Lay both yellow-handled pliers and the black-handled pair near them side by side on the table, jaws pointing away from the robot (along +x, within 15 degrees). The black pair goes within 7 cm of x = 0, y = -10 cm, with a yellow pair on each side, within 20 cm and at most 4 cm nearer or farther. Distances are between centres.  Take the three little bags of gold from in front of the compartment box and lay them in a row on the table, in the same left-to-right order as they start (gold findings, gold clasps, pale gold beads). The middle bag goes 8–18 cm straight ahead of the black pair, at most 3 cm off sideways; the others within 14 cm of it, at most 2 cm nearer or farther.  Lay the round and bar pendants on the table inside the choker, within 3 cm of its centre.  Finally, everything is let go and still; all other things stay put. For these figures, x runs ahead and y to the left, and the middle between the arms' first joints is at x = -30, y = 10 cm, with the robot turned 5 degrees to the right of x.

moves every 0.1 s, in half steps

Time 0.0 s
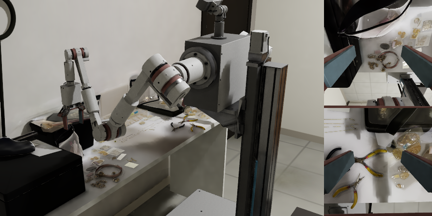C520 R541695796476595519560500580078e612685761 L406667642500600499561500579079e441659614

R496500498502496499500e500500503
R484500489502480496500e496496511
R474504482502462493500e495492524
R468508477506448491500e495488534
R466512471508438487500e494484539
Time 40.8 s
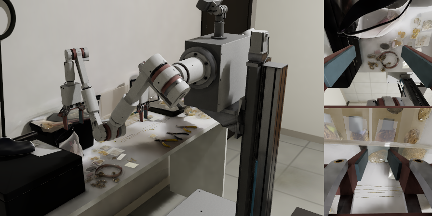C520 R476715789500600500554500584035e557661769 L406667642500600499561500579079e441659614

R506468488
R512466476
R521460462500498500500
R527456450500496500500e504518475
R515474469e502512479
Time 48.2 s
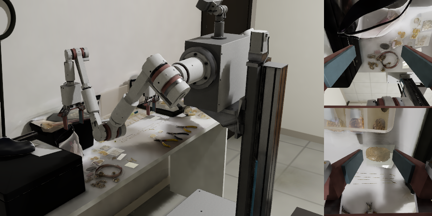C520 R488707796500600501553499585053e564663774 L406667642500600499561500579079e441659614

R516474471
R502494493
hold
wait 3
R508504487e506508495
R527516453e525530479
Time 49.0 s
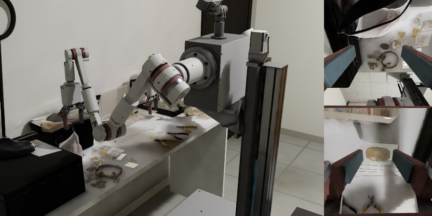C520 R491706791500600501553500585053e566666772 L406667642500600499561500579079e441659614

R549528411e546552461
R569536382e561564448
R577532373e567564443
R573524386e561552448
R548514424e541532465
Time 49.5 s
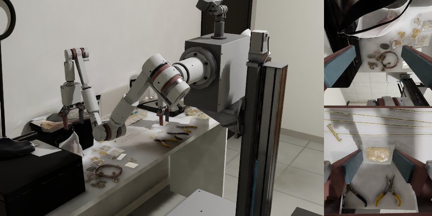C520 R508713764501600500553499585053e580679761 L406667642500600499561500579079e441659614

R519506468e516512485
R504502495
hold
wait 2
R500512500
R498524501
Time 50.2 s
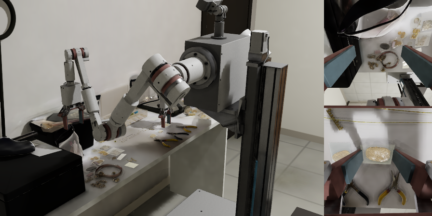C520 R509714761500600500553500585053e582680759 L406667642500600499561500579079e441659614

R498518501
R502508499500500500516
R502500499500500500516
R500500500500500500513
hold
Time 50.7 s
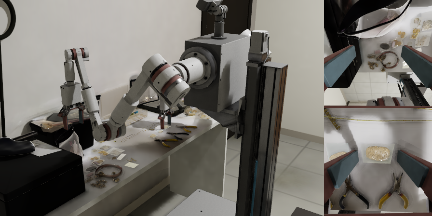C520 R509716761500600500553500585067e583681758 L406667642500600499561500579079e441659614

hold
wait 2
R500486500
R500474500
R499456506500500500510
R497442512500500500510
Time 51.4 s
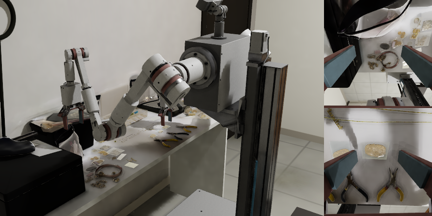C520 R510710762501600500553499585072e580679760 L406667642500600499561500579079e441659614

R493436525501500502507
R492434533
R491440539
R491446542
R495470526
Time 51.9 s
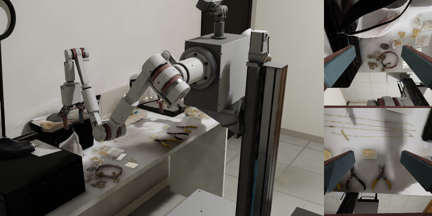C520 R508695770500600501553499585076e573673767 L406667642500600499561500579079e442659614

R497490510
hold
hold
L509514506498502501500e510510500
L536554518493510500500e539538499
L575600534490522500500e579568496
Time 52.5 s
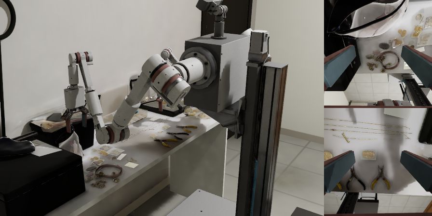C520 R507694771499600501553500585076e572672768 L411674644499600496565503576079e448665613

L616632546490532500500e617590490
L653644551492536499500e645596484
L678638552496538495500e663588478
L687614548502538493500e665570474
L677584541507534492500e653550474
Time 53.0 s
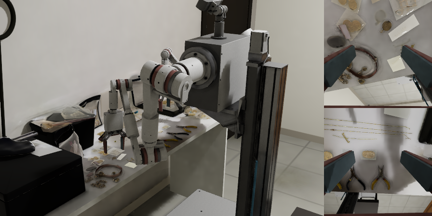C520 R507694771499600501553500585076e572672768 L451706657499600494586504551079e483685609

L645554532510524493500e623530478
L592528519508514494500e578516484
L538510507503506498500e531506495
L508502501
hold
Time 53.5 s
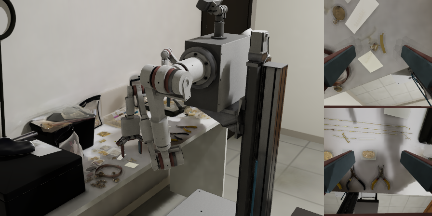C520 R507694771499600501553500585076e572672768 L467712661501600498590500543079e498688606

hold
hold
L498502501500500500469
L498504501500500500469
L498504501500500500477
L497504502503500500495e479502485
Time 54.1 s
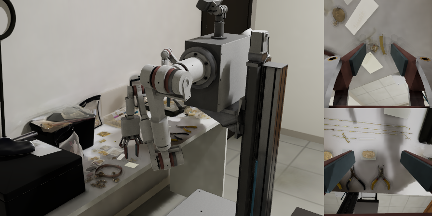C520 R507694771499600501553500585076e572672768 L467712661501600499590499543046e498688606

L498504504e474502482
L496502501
L497502502
L498504501
L500504500
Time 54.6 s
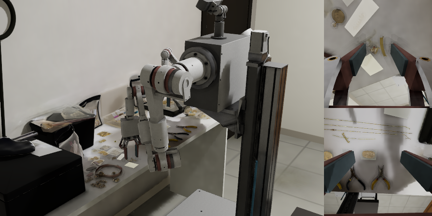C520 R507694771499600501553500585076e572672768 L466713662501600500590499543046e495689603

L500506500e482502486
L498506501e476502485
L496504498
L499504498
L500506500
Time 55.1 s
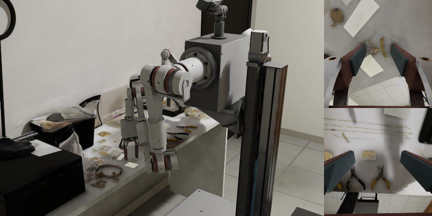C520 R507694771499600501553500585076e572672768 L466714662501600500590499543046e492689601

L500506500
L500506500
L500504500e484500489
L500504500e483500488
L497506500
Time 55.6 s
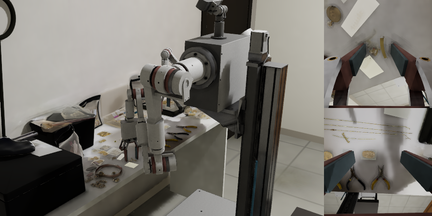C520 R507694771499600501553500585076e572672768 L466715662501600500590499543046e491689599

L500506500
L500504500
L498504501
L500506500
L500500500
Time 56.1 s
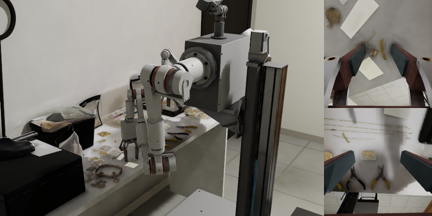C520 R507694771499600501553500585076e572672768 L466716662500600500590500543047e491689599

L500500500
L500500500
hold
L500498500
L502498499
L500498500500498500494
L500500500500498500494
L500500500500500500488
L500500500500500500488
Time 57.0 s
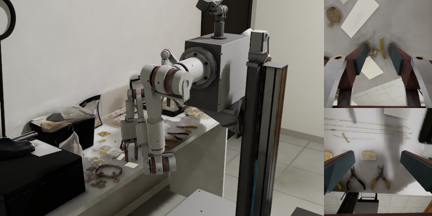C520 R507694771499600501553500585076e572672768 L466715662500600500590500543037e491689599

L499500498500500500488
L500500500500500500488
L500502500500500500488
L500502500500500500494
L500500500500500500494
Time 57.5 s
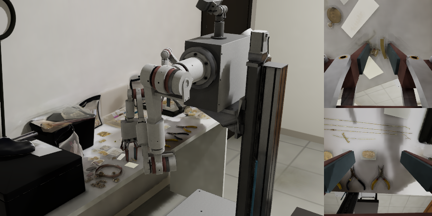C520 R507694771499600501553500585076e572672768 L466715662500600500590500543034e490689600

L500488500500500500494
L500474500500500500504
L488460491496506498500
L480450483494512495500
L464436475490516493500
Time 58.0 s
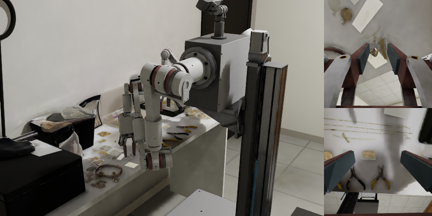C520 R507694771499600501553500585076e572672768 L464707658503600495593499537034e486687605

L455428466488518491500e431468544
L470456483495510496500e452480523
L488486497
hold
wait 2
L494504499e502500499
